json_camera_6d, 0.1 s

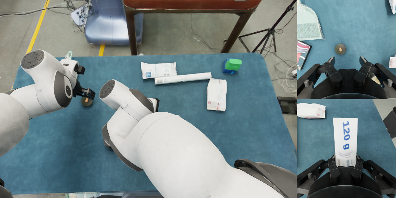R 33 105 803, 49 42 76, -18 91 -38, 56. L -294 -12 809, 9 31 95, 98 16 -14, 78. Camera 864, -1 -38 -92
{"right": {"position": [0.033, 0.105, 0.803], "rotation": [0.851, -0.053, -0.522, -0.178, 0.907, -0.381], "gripper": 0.056}, "left": {"position": [-0.294, -0.012, 0.809], "rotation": [0.194, -0.939, 0.284, 0.977, 0.158, -0.144], "gripper": 0.078}}

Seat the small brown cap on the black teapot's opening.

{"right": {"position": [0.032, 0.099, 0.799], "rotation": [0.805, -0.091, -0.586, -0.170, 0.911, -0.375], "gripper": 0.056}, "left": {"position": [-0.317, -0.011, 0.845], "rotation": [0.048, -0.926, 0.375, 0.999, 0.039, -0.032], "gripper": 0.078}}
